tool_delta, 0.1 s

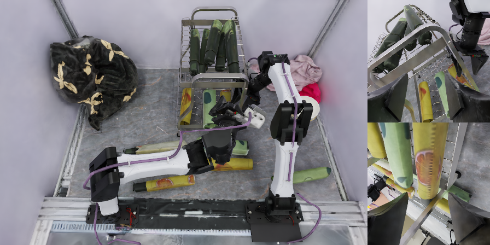R 216 822 580, -58 82 1, 81 58 -4, 60. L 134 603 431, 33 -10 94, 83 51 -24, 54. Camera 962, -2 86 51, 100 2 0

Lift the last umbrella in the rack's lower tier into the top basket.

R496502500496498502500 L485510493494507514501
